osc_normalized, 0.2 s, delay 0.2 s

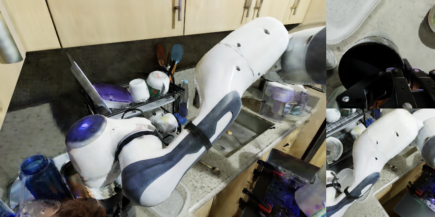R 480 508 147, 5 -5 -100, -74 67 -7, 7. Camera 212 598 659, 57 -64 -52, -75 -66 -1

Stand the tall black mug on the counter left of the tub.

[-0.001, 0.006, 0.010, 0.011, 0.009, 0.000, 0.09]
